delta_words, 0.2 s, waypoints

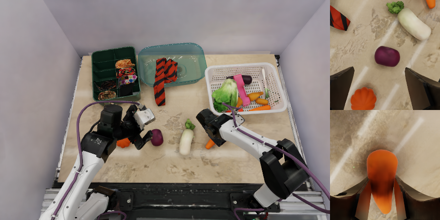R 233 897 230, 43 87 23, 59 -7 -81, 36. L -95 737 226, 66 63 41, 53 0 -85, 85. Camera 921, -2 92 38, 100 2 0

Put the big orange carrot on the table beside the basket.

R right 2 up 3 near 1 tipaway 0 close 36 L tipaway 0 open 1
